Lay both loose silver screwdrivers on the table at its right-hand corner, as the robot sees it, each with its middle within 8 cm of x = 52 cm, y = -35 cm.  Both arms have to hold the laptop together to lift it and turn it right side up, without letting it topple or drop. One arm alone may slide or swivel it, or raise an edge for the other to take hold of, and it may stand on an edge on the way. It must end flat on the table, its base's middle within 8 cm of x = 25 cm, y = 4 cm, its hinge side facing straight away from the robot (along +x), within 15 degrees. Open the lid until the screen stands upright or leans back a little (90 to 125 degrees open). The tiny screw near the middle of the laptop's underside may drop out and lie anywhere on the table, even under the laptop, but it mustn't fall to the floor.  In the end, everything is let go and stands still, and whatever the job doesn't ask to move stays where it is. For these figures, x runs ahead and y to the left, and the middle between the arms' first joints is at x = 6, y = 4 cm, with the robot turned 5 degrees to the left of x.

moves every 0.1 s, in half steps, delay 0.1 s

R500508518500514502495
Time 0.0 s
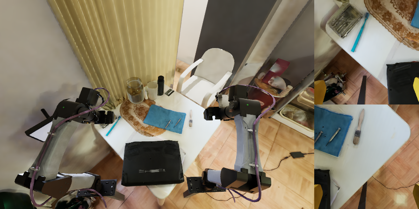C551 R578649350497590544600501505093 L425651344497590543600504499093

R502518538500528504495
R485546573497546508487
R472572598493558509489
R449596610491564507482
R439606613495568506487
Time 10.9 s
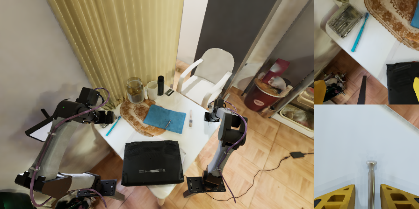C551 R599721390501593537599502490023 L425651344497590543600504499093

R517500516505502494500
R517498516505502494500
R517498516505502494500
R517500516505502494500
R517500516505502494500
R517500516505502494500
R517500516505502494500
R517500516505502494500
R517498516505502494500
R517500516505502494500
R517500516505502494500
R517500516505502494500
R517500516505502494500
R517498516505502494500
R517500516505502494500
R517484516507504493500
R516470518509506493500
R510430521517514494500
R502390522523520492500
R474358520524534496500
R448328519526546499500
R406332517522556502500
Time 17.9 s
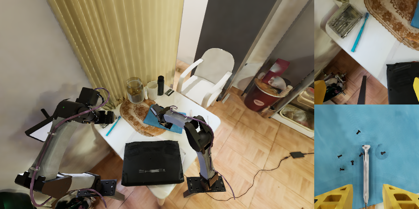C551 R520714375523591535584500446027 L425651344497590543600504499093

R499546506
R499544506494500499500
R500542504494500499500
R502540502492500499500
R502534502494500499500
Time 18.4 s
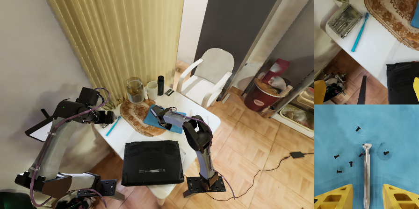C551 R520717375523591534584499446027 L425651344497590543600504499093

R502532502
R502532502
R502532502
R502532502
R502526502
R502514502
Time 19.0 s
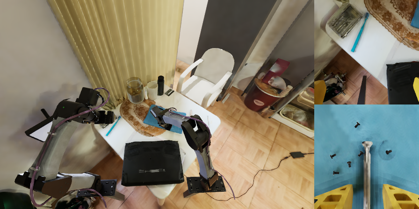C551 R520720375523591533584498446027 L425651344497590543600504499093

R502512502
R502510502
R502510502
R502510502
R502510500
R502508500
R502510500
R502508500
R502508500
R502508500
R502508500
R502508500
R502508500
R502508500498500500494
R502508500498500500494
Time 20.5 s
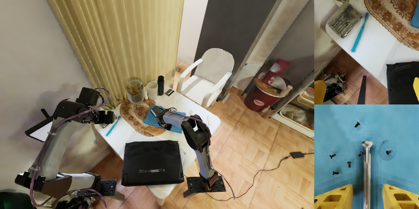C551 R520720376523592533584498446027 L425651344497590543600504499093

R502508498498500500488
R504508496496500500488
R505510494496500498489
R505508492496500498492
R503510492496500498494
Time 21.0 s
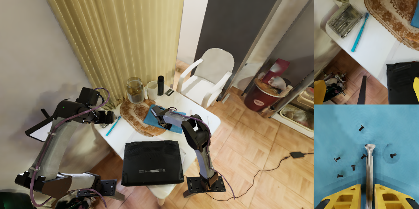C551 R519720377522591535584500446007 L425651344497590543600504499093

R503508490496500498495
R503508490496500498495
R503508490494500497495
R503508490494500497504
R503508490
R501508490
R501508492
R501508492
R501508490
R501508490
R501508492
R501508490
R501508490
R501508490
R501508492
R501508492
R498490496500496500500
R496474502502494504500
R500426518511482511500
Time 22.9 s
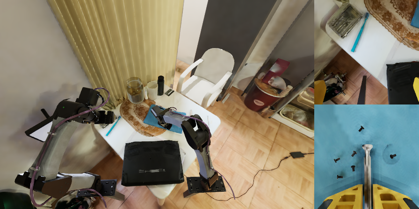C551 R519720377522591535585500447006 L425651344497590543600504499093

R505380533520472518500
R537346558528456519500
R559318578538444518500
R595336592542432506500
R622374592539424494500
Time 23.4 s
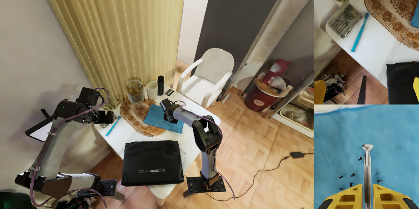C551 R532705387506590544593510465006 L425651344497590543600504499093

R643416576534424481500
R650434565533424473500
R653442539531442475500
R654440527530460479500
R634464505521484488500
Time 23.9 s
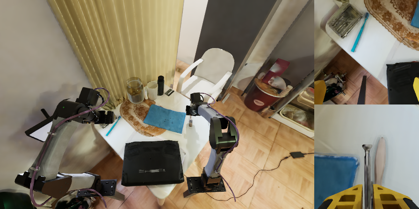C551 R570707396503588547600500493006 L425651344497590543600504499093

R617486493511504493500
R575510489502508498500
R545530492496508502500
R515540495494502503500
R503542494494500503500
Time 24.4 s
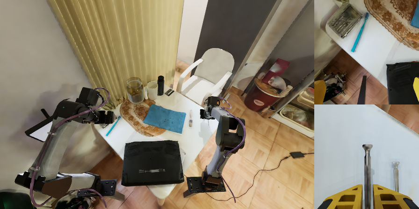C551 R590715391507591541599498486007 L425651344497590543600504499093

R496520500500498502500
R495502508504498500500
R493498507
R494500503
R492498501
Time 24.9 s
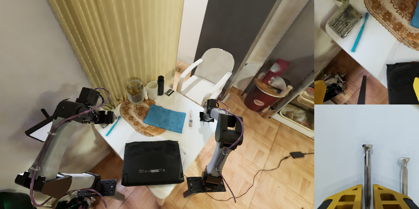C551 R590721390506592538599499486007 L425651344497590543600504499093

R492498501
R492498501500498500517
R492498501500498500517
R492498501500498502513
R488498499
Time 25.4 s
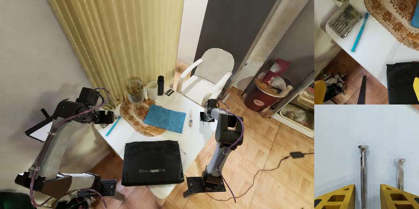C551 R591721391507592538599499485022 L425651344497590543600504499093

R486498499
R486498499
R488498499
R488498499
R488498499
R488498499
R488498499
R488498499
R488498499
R488498499
R488498499
R488498499
R488498499
R488498499
R488498499
R485488485496498502500 L502508484501500512500
R485478468490498503500 L503514470502498524500
R479438450490498499500 L529532434504510541487
R474400433488498495500 L549540406507520551487
R451350423495492485500 L564550384513534554484
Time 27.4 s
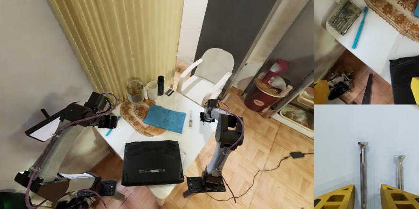C551 R591721388506594534599499485023 L432656338490590543598515491084

R434310433509488475500 L560556381515538556490
R409296427518482464509 L554564381521542556485
R398304412518480458509 L554566385527548555490
R399332384518482456511 L552574382535556556490
R407352360518486456506 L554580383543560556494
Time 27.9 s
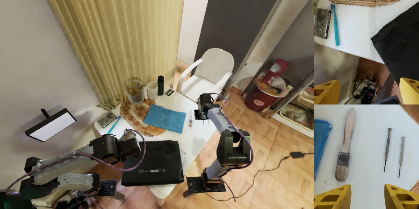C551 R568688375514589543598482504034 L455672308487581557572547449060

R419382339520488458511 L546592382550566559500
R430400330522486458508 L540594383557570556500
R444434330526482458513 L520596397561568552500
R456456337530480459509 L513596407560566546500
R466484350536474459514 L502572440551550537500
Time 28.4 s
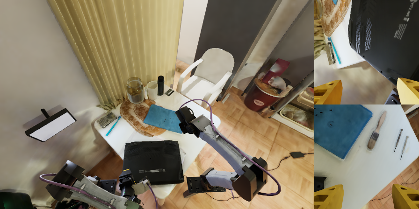C551 R542675344520580556586458529052 L465696280496557582514582444057

R471496369540470464510 L496548463541538530500
R477506383547462468513 L495514493529522515500
R476508395551454473508 L495492510521512508500
R478512401554446477507 L497482514518508506500
R473512407556440481500 L497480514516506506500
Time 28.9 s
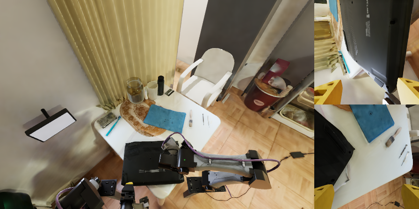C551 R527684314510565576554432550069 L465705274503547588499588453057

R479506411556434487500 L495482514515506508500
R480496416555430493500 L495482514515506508500
R486488418551426497500 L493482513515506508500
R486482416548424499500 L491484511513504509500
R490476419544426500500 L491486509511502509500
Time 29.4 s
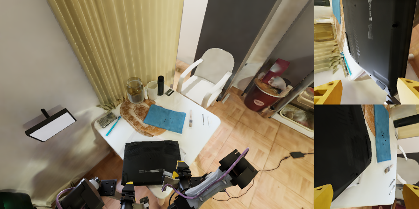C551 R522693293479545587517414548071 L465704274505545589499589455057

R492472421540428502500 L491488507507500509500
R496468441532444503500 L493492505505500507500
R496466457524456504500 L496494504
R496464481518474506500
R496462498513484507500
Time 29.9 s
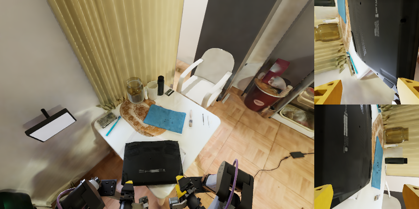C551 R521695277448532579496407536071 L464702275504541591495591459057

R496462504511488507500
R495462506511490507500
R495462506512490505500
R495462506512490505500
R497466506510490505500
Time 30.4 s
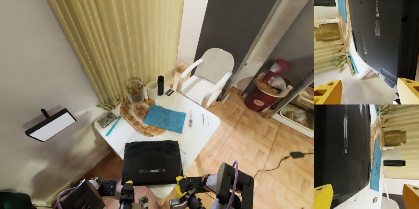C551 R521694276446530579497406534071 L464702276504541591495591460057

R499472506506492503500
R502480504
R502488504
R502496502
hold
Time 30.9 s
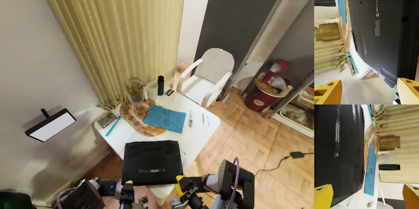C551 R521690277442526577497405530071 L464702276504541591495591460057

hold
hold
L505522494496500496500
L509544491493498491500
L511574489491500491500
L513598487489500487500
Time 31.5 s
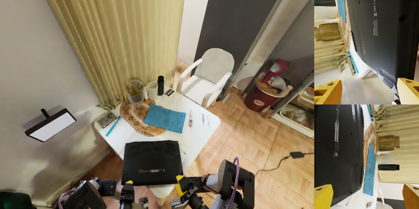C551 R521690277442526577497405530071 L464705276504540592493592461056

L515596495491502489500
L516586502493504491500
L519560516493504491500
L522538526495506491500
L520522538495504493500
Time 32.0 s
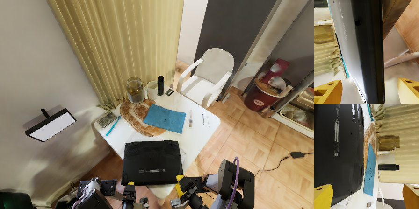C551 R521690277442526577497405530071 L464718277504539592492592461056

L520512544495504493500
L519506534495502491500
L518498524493500487500
L521496508491502485500
L520496502491502485500
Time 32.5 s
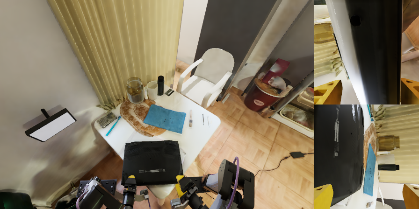C551 R521690277442526577497405530071 L462720286501538592489592462056

L520498496491502485460
L520500496493502485460
L522492498497504488470
L520492498497504490471
L520492498497504490471
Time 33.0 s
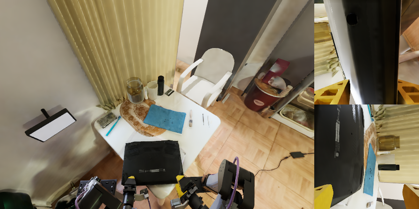C551 R521690277442527577497405530071 L462721286501540592492591460038

L520492500497504492490
L518492500499504494490
L514496499
L508498499
L508498499
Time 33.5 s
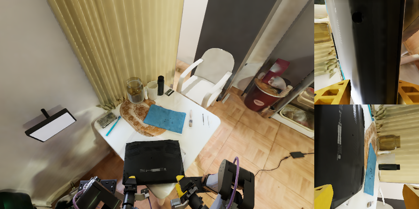C551 R521690277442527577497405531071 L464720286503541591496591459037

L508498497
L506498497
L506498497
L506500497
L506498497
L506500497
L506500497
L506500497
L506500497
L504500498
L504500498
L502500498
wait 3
L502492500502500498490
L502484502503500494490
L503470508505500490490
L505454513509498487490
L506438521514502483490
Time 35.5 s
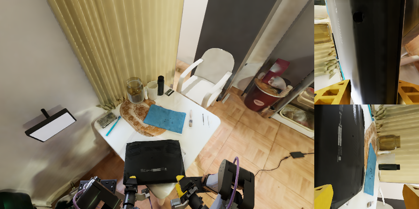C551 R521690277442527577497405531071 L465719286504541591497591459036

L507426527520504482490
L506422539522506482490
L505420549526508482475
L501426556524508484477
L492434560521506486478
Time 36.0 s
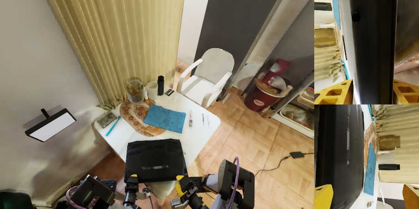C551 R521690277442527577497405531071 L468713288509539592498592461031

L483446553515502485480
L480458544512498483481
L481470532510496483482
L485474529512494483482
L485476527512494483482
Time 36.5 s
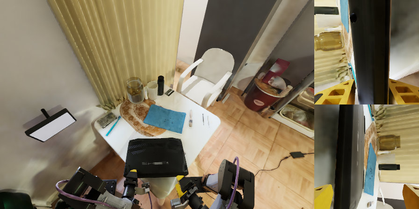C551 R521690277442527577497405531071 L467708292512537592496593463027

L485476527512494483490
L485476527512494481490
L485476527512494481490
L488476525510494481490
L488476525510492481490
L488476525510492481490
L488476525510492481490
L488476525510494481490
L488476525510494481490
L488476525510492481490
L488476525510492481490
L488476525510492481490
R504500504500504500500 L489476525510494483490
R507502507500508498500 L489478527510496485490
R515502515498514496500 L489474531508498485490
R518502522499520494500 L489472533503500486490
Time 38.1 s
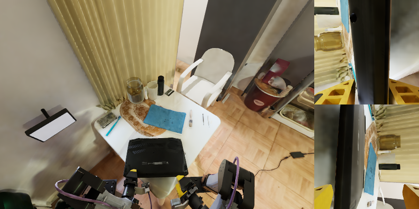C551 R522691277444528578496405531071 L467707293513538592495593463027

R522502524499522494500 L487472535504500484490
R522500526499524494500 L487472535502500482490
R518496522500520496500 L487478533504496480490
R514494519502516498500 L489478529504494478490
R509492515502510498500 L491484525506492478490
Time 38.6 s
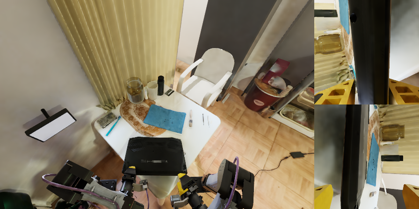C551 R524692280451531582497406533071 L466705296515541590493591460027

R507492511502508498500 L492486521506492478490
R507492511504506498500 L494488520508492477490
R505492509504506498500 L494488520508490477490
R505492509504506498500 L494488520508490477490
R505492509504504498500 L494488520508490477490
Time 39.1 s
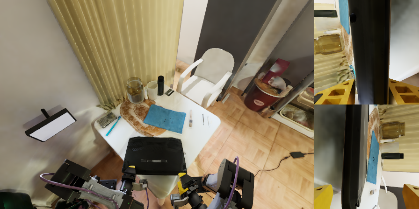C551 R524692281453531583498406534071 L465704296515541590493591459027

R504494504 L494488520508490477490
R502494504 L494488520508490477490
R502494504 L494488520508492477490
R502494502 L494488520508492477490
R502494502 L494488520508490477490
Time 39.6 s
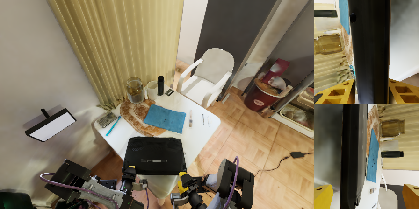C551 R525692281454531583499406534071 L465704296516541590492591459027

R502494502 L494488520506490477490
R502494502 L494486520506490477490
R502494502 L494488520506490477490
R502494502 L494488520506490477490
R502494502 L494488520506490477490
R502494502 L494488520506490477490
R498506502502500500500 L494488520506490477490
R496518500500500502500 L494488520506490477490
R492536503 L494488520506490477490
R487554507502498504500 L494488520506490477490
R481560514499496506500 L494488520506490477490
R468564515495490510500 L494488520506490477490
R460556518489488511496 L494488520506490477490
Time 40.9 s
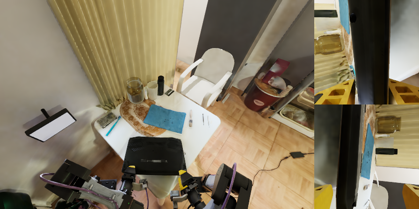C551 R526696287459525588494403525071 L465704296516541590492591459027

R456552520489486511500 L494488520506490477490
R456544520486486515495 L494488520506490477490
R456536518486488519500 L494488520506490477490
R463528512486492523500 L494488520506490477490
R469522507486494525500 L494488520506490477490
